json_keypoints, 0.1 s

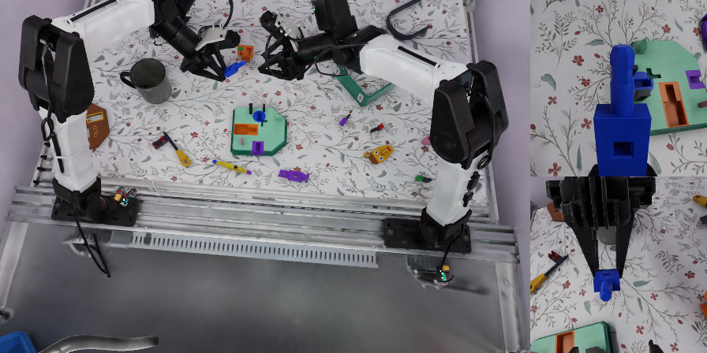R 344 14 166, 2 87 -49, 97 -13 -20, 42. L 338 121 119, -20 -67 -72, -98 9 19, 23. Camera -154 -21 854, 31 2 -95, 8 -100 1
{"right": {"points": [342.0, -91.2, 224.4, 314.2, 17.7, 172.2, 374.2, 9.6, 160.0]}, "left": {"points": [362.4, 201.2, 204.6, 317.2, 123.0, 122.8, 359.5, 119.3, 114.4]}}

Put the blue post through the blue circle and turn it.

{"right": {"points": [342.0, -87.5, 231.4, 309.7, 21.9, 182.9, 370.7, 17.0, 171.2]}, "left": {"points": [362.4, 201.2, 204.6, 328.6, 122.0, 120.6, 348.1, 120.2, 116.7]}}
